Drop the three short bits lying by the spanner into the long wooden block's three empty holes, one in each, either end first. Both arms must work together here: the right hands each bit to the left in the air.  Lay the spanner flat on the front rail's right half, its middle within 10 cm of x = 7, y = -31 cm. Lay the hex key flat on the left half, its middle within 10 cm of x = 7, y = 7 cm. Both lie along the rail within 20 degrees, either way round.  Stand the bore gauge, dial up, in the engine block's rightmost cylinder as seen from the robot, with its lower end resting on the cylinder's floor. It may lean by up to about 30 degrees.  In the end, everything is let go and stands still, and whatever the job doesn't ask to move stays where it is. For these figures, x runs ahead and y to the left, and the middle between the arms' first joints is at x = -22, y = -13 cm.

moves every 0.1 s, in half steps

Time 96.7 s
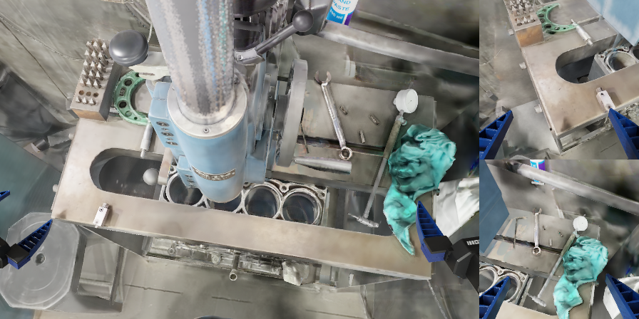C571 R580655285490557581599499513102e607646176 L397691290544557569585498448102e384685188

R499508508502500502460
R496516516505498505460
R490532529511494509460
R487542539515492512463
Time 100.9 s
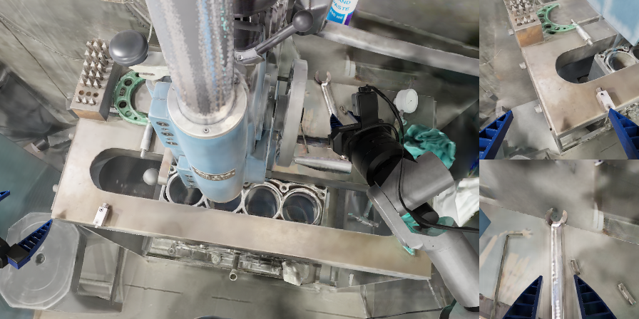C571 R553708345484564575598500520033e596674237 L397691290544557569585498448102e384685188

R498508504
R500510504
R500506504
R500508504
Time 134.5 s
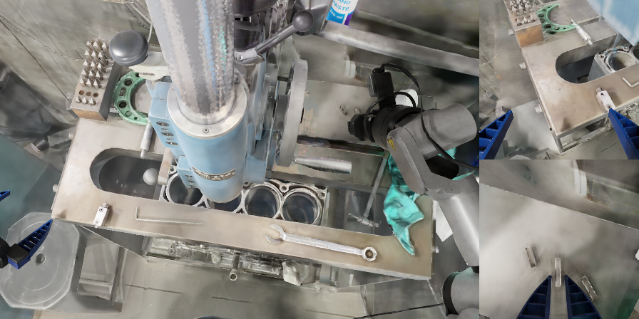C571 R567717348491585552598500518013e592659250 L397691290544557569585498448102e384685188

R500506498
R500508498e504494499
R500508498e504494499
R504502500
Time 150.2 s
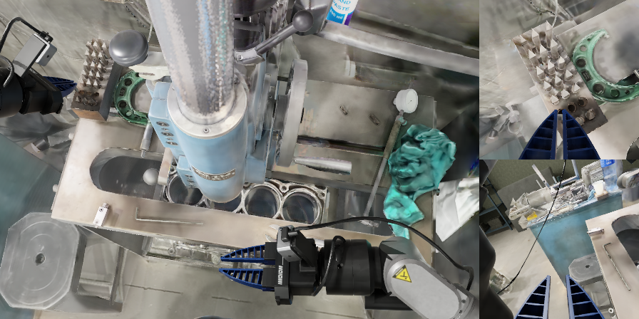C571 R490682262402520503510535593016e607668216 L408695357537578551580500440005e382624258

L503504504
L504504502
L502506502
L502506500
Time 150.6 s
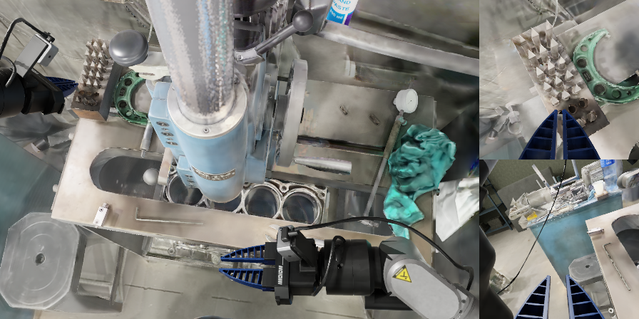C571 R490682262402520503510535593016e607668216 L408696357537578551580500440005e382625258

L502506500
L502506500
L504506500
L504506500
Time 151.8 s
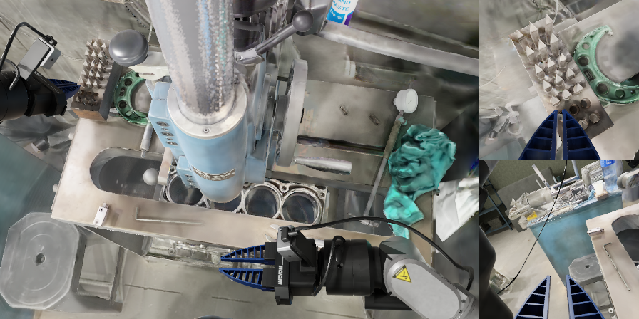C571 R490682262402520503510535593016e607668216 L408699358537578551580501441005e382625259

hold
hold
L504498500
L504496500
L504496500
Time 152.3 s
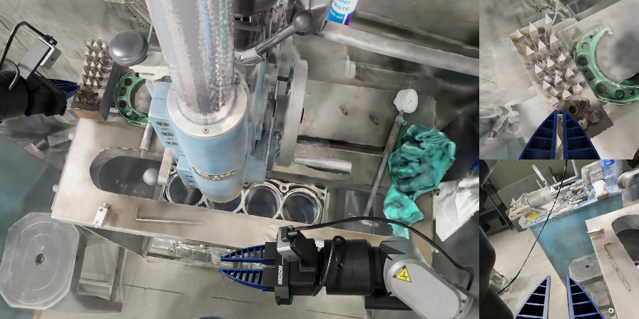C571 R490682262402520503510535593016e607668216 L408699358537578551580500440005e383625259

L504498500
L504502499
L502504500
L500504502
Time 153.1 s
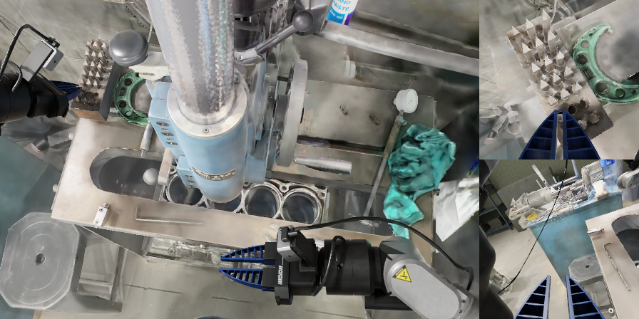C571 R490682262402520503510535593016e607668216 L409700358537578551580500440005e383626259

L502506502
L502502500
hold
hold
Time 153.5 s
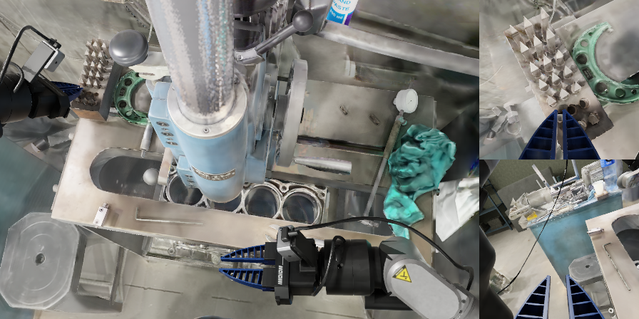C571 R490682262402520503510535593016e607668216 L409701358537578550580500440005e383626260

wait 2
L500498502502498500514
L500498502502498500508
L500500500500500500505
hold
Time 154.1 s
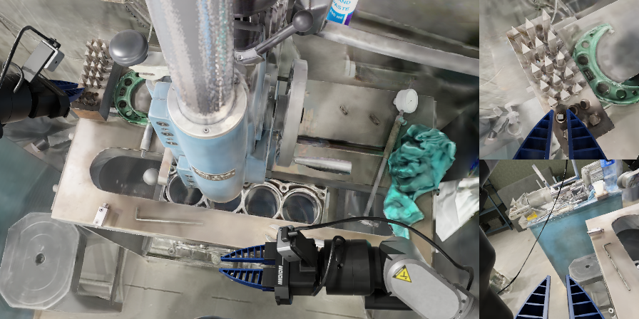C571 R490682262402520503510535593016e607668216 L409701358537577551581501441013e383626259

hold
hold
L500494498
L500486498
L493458491
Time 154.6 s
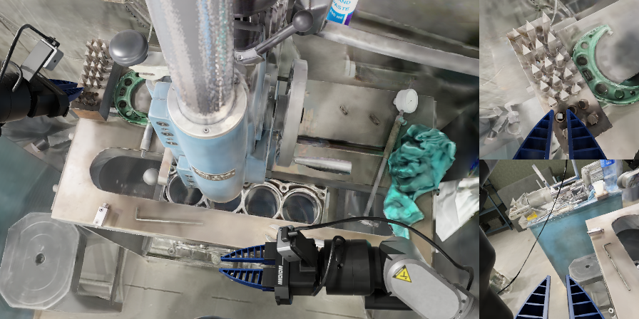C571 R490682262402520503510535593016e607668216 L409699357537578551581500441013e382625259

L484438482
L489454491
L498482498
hold
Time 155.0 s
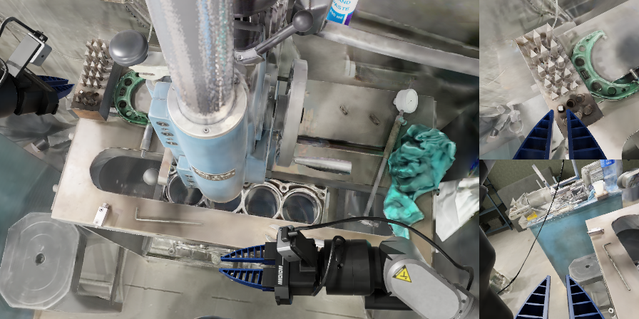C571 R490682262402520503510535593016e607667216 L407692355537578551581501441013e381624255

hold
hold
R507504509500502498500
R514508518499504494500
R530516536497508490500
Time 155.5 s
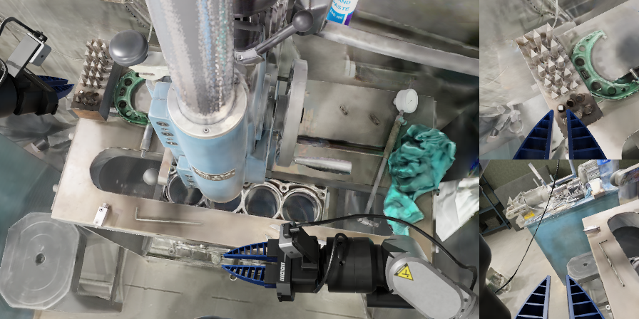C571 R492683265403523505513535593016e608666216 L407692355537578551581501441013e381624255

R540520549498512486500
R545522558498516484500
R545522558498514484500
R545522558498514486500
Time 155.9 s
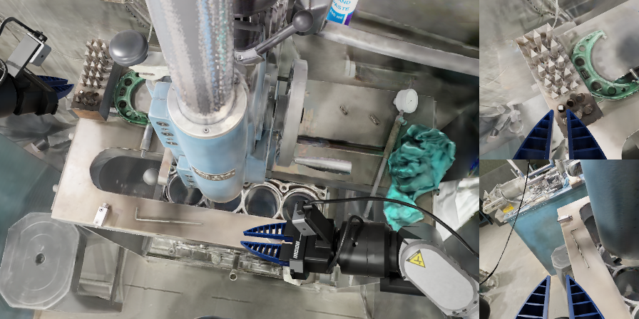C571 R500688276407533513525535590016e609661216 L407692355537578551581501441013e381624255

R528514534499508492500
R528514534499508490500
R538518547498512486500
R545520558498514484500
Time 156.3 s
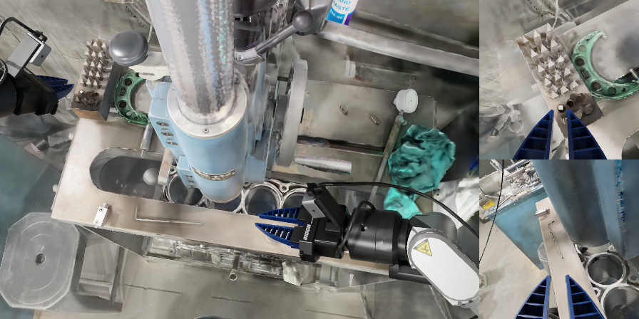C571 R507691284411541520535534587016e610657218 L407692355537578551581501441013e381624255

R530514536499510490500
R530512536499510490500
R538518547498512486500
R545518558498514484500
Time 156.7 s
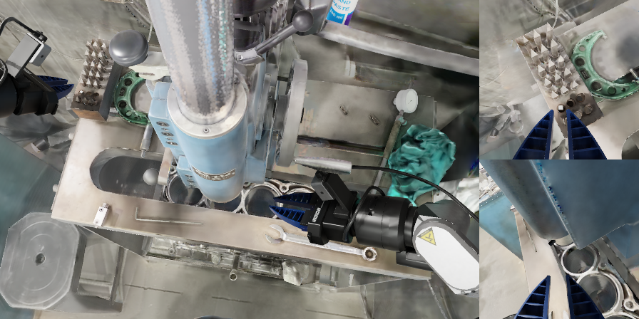C571 R515695293417549526545532583016e609655220 L407692355537578551581501441013e381624255

R530510538497508490500
R530510536497508490500
R538516547498512488500
R543516558498514486500
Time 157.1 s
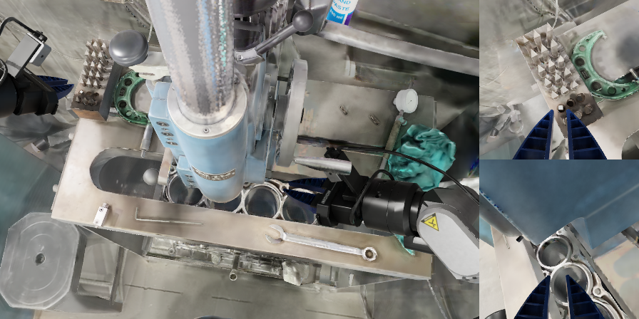C571 R521697301423556531553529579016e609653223 L407692355537578551581501441013e381624255

R526510537499510490500
R526508537499510490500
R536514547498512488500
R543516556498514486500
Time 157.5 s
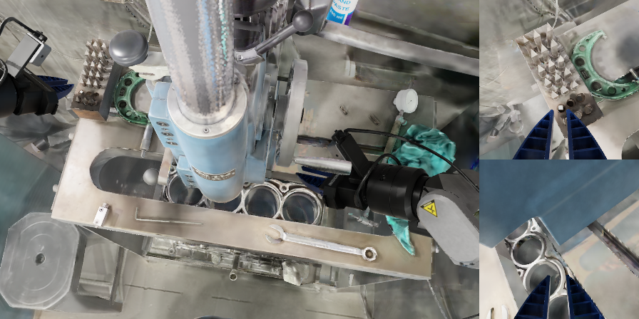C571 R530701311433564537564525573016e607652228 L407692355537578551581501441013e381624255

R528510538499508490500
R526508537499508490500
R536514549498512488500
R543514556498514486500
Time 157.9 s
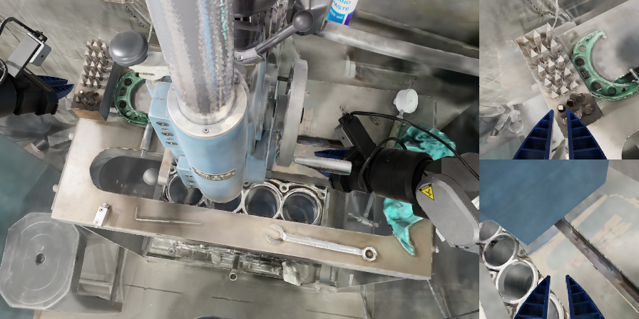C571 R537704320442570541571520567016e605651233 L407692355537578551581501441013e381624255

R526508535497508490500
R526508537497508490500
R536514549498512488500
R543514558498514486500
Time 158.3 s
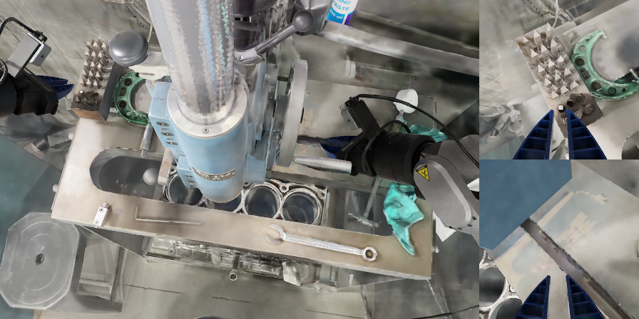C571 R543706328450575543577515562016e603651237 L407692355537578551581501441013e381624255

R526508537499508490500
R524508537499510490500
R536514547498512488500
R536512549498512488500
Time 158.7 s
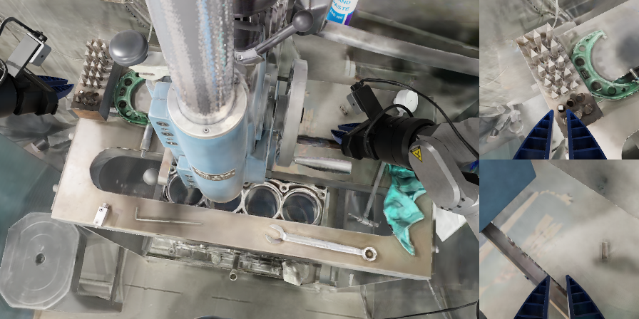C571 R552709338462580546583508555016e598651244 L407692355537578551581501441013e381624255

R526508535497508492500
R519506529497506492500
R519506527499506492500
R515504524499506494500
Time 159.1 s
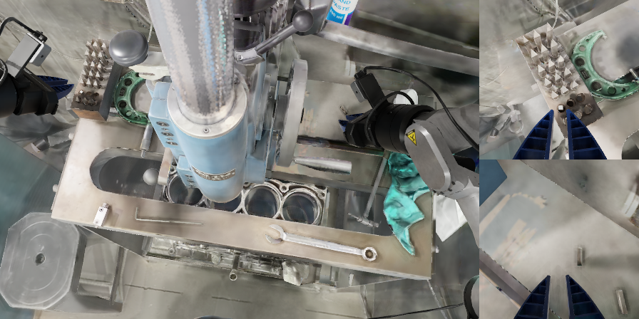C571 R556711344469583547586504550016e594651249 L407692355537578551581501441013e381624255

R514506520499506496500
R510504517500504496500
R507502511
R505502509500502498500
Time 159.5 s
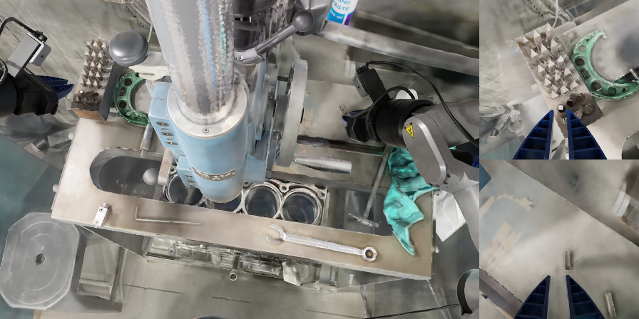C571 R558712347472584547588502548016e593651251 L407692355537578551581501441013e381624255

R507502509498502498500
R505502509498502498500
R505500511500502498500
R505502509500502496500
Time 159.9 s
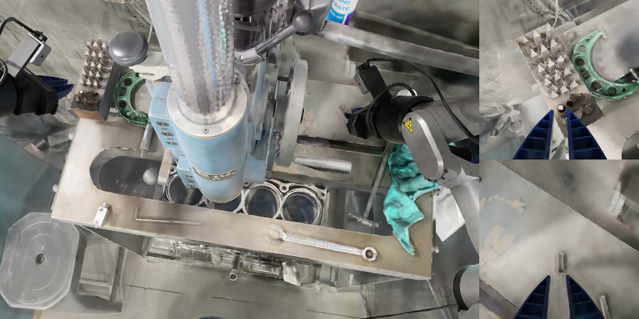C571 R560712348474584547588501547016e591651252 L407692355537578551581501441013e381624255

R503502506
R500500504
hold
hold
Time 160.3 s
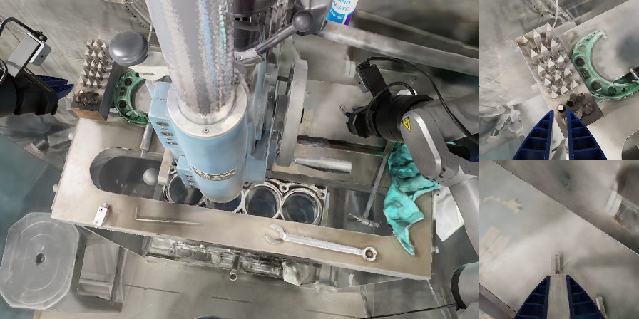C571 R560713349475585547589500546016e590651253 L407692355537578551581501441013e381624255

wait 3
R498502504
R497506506
R497508506
R497506506
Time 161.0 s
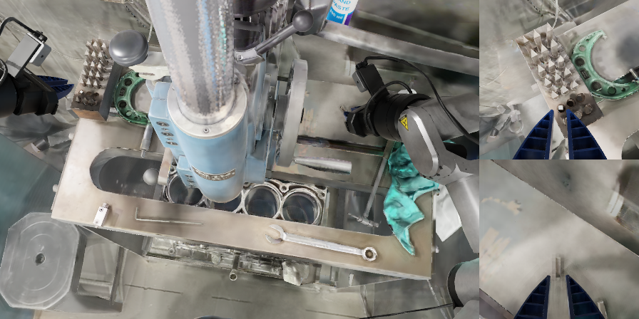C571 R560714350475585547589500546016e589651254 L407692355537578551581501441013e381624255

R497504508
R497504508
R497506508
R497506508
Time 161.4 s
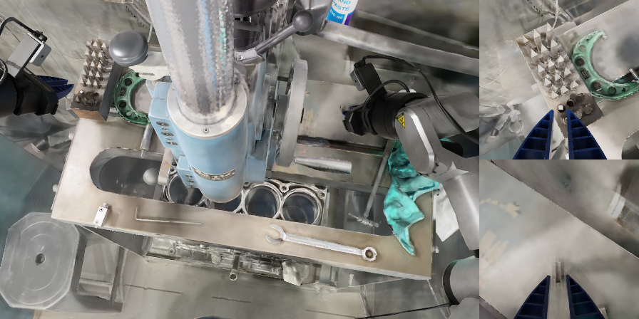C571 R559715351475585547589500546016e588652255 L407692355537578551581501441013e381624255

R497508506
R498508504
R500510502
R500510500
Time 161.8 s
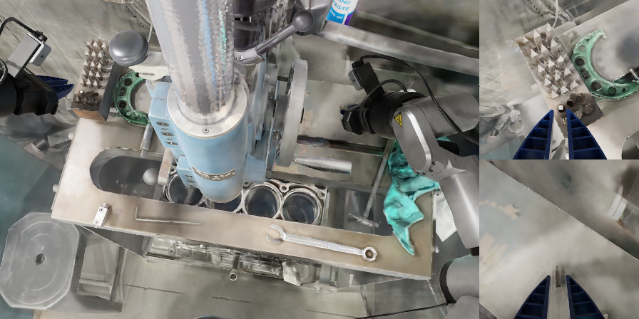C571 R559716352475584547588500547016e587653255 L407692355537578551581501441013e381624255

R500508500
R500506500
R502508500
R502508498
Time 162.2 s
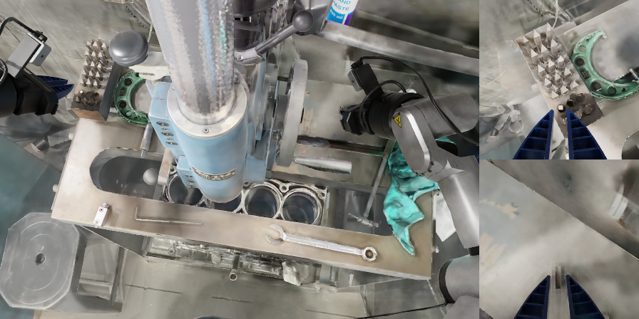C571 R559717352475584547588500547016e587653256 L407692355537578551581501441013e381624255

R500508498
R500506500
R500506500
R500506498
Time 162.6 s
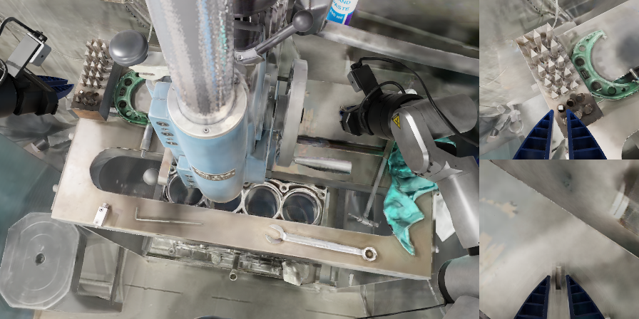C571 R558718352475585547588500547016e587653256 L407692355537578551581501441013e381624255

R502508498
R502508498
R502510498
R500500500
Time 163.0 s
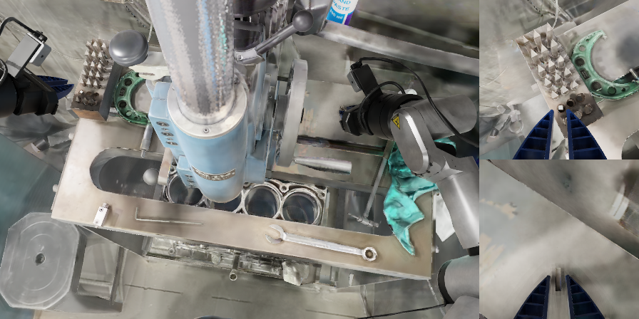C571 R558718353475584548589500547017e587654255 L407692355537578551581501441013e381624255

hold
hold
hold
hold
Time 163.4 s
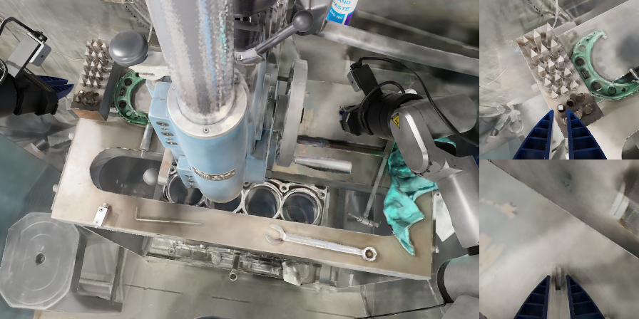C571 R558718352475584547589500546017e587654256 L407692355537578551581501441013e381624255

R500502500502500500484
R500502500502500500484
R502502498500500500495
hold
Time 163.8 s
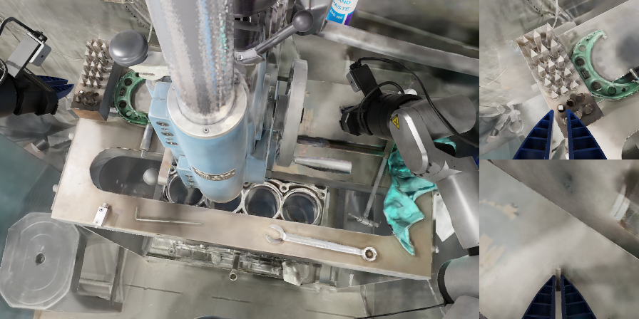C571 R558718353475584548588500547005e587653255 L407692355537578551581501441013e381624255

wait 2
R502494500
R502486500
R507458479
R511432461
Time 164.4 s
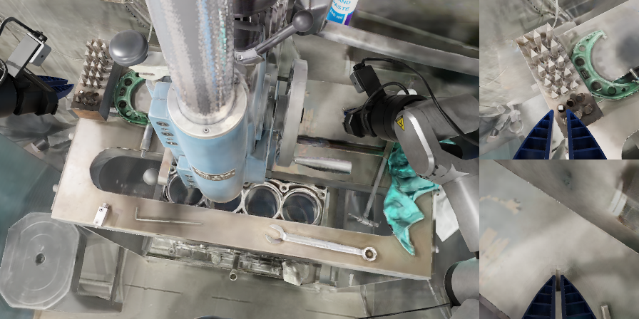C571 R560713349475585547589500546005e590651253 L407692355537578551581501441013e381624255

R514420453
R514424451
R507454473
R501482494
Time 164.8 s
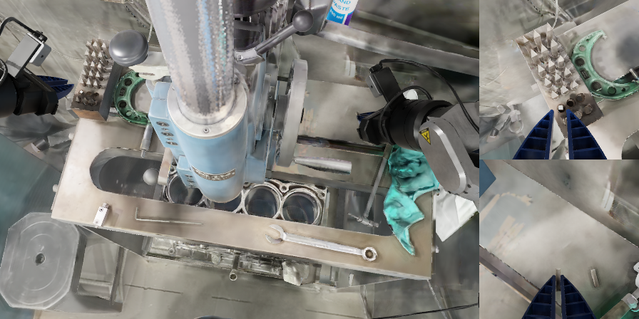C571 R562702342476584548589499547005e597645246 L407692355537578551581501441013e381624255

R496496501
R498496502
R498496502
R498496502
R498496502
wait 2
R488502497500496502496e500502498
R462510483499488508496e505512495
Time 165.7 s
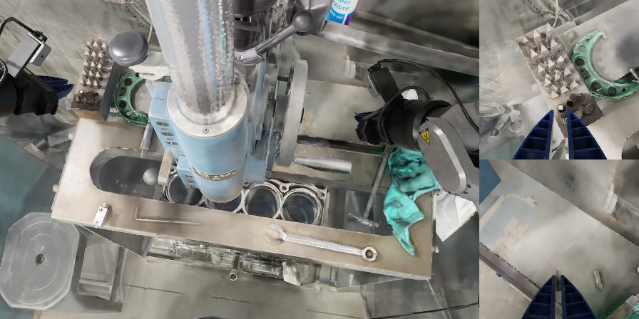C571 R560702341473584547587501549005e597646246 L407692355537578551581501441013e381624255

R426524461500478514496e512524485
R393534436499468522496e517536476
R370532409500460530496e520542468
R359518390501458536496e521548460
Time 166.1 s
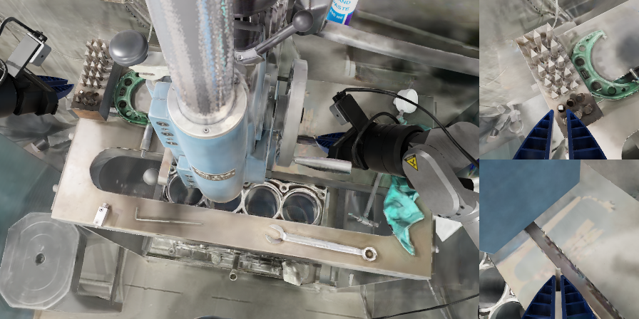C571 R536706327447576538571515569005e600653241 L407692355537578551581501441013e381624255

R355504369501458538496e522550454
R357484353503458543496e521548448
R368464344504462545496e521544442
R384448344504468545496e518540438
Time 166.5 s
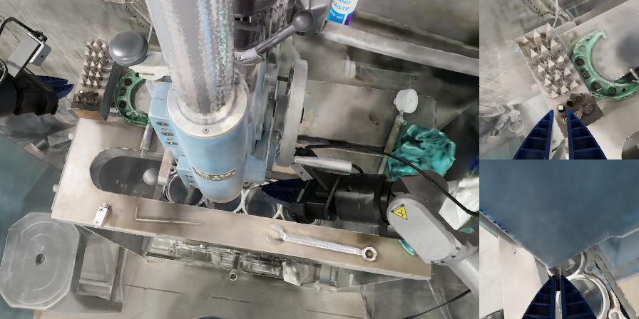C571 R507700297418553521541530586005e604662231 L407692355537578551581501441013e381624255

R402436349502472545496e516536439
R423430361503478541496e513528441
R440434380502484534496e511522447
R456440400500486528496e507516457
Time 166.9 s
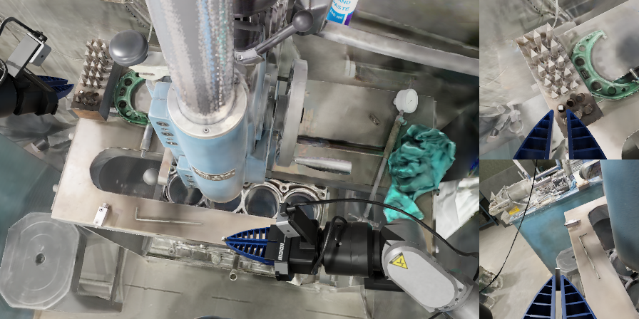C571 R491685270404527508518537591005e607667220 L407692355537578551581501441013e381624255

R471454426500490520496e504510466
R485474458500496512496e503506478
R494492483e501502490
hold
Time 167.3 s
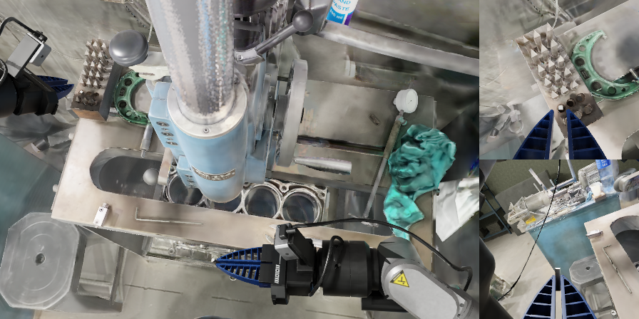C571 R488680263402519505512537592005e607668216 L407692355537578551581501441013e380624255

hold
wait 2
L499502494e497500496
L497504473499502496500e488502482
L501508448495506491500e476504463
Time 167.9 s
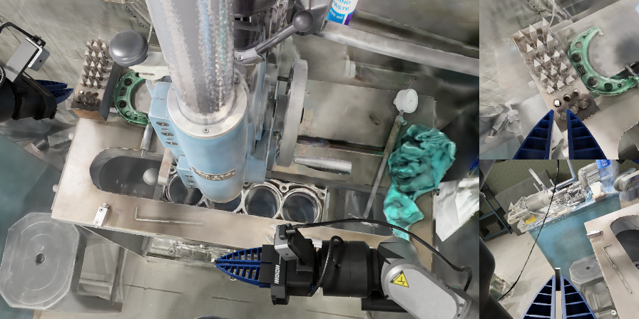C571 R488681263402519505512538592005e607668216 L407692351539577550580499440013e378624252

L510516421494508487500e467512445
L531524401492512481500e458524432
L559530382492518471500e457542426
L593532369491524463500e459560426
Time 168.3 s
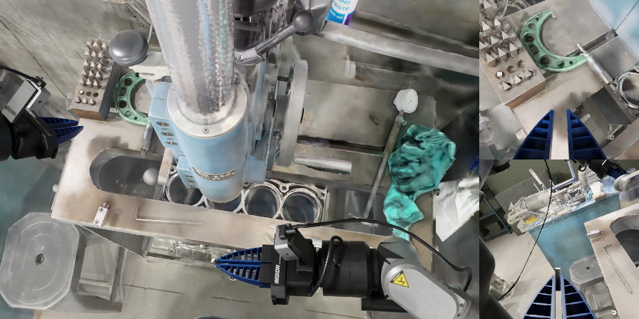C571 R488681263402519505512538592005e607668216 L415698330556572541572483432013e371631239

L629526357491530457500e463584429
L680504347497542447500e469608440
L701478344499548443500e483616458
L694450349505550444500e497614477
